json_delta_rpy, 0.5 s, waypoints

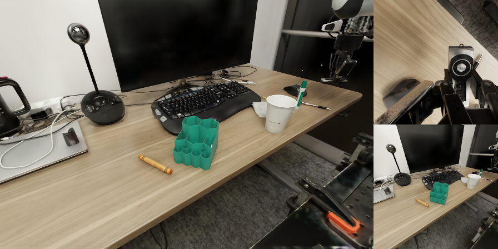R 578 -381 105, -3 -3 -100, -72 69 0, 28. Camera 247 457 367, 75 -39 -54, -49 -87 -4

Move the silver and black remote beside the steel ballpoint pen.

{"arm": {"position": {"x": 2.9, "y": -36.9, "z": -59.9}, "rotation": {"roll": 1.7, "pitch": -1.5, "yaw": 1.7}, "grip": 0.00}}
